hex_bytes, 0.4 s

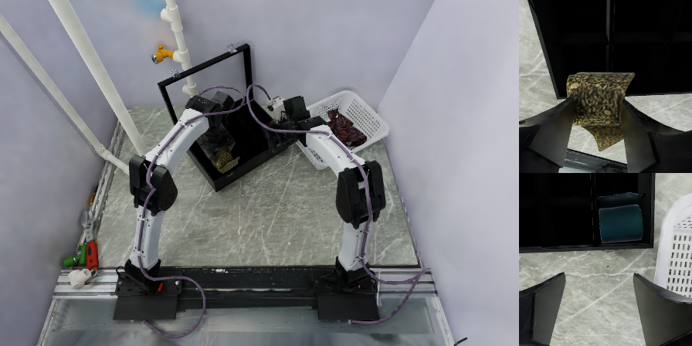R 85 830 618, -36 76 53, 82 -1 57, 79. L -123 826 557, -7 97 23, 82 -7 57, 51. Camera 969, 1 86 50, 100 -2 0

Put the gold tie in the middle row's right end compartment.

7D154F77281B9B57B717F80080080080680280488A
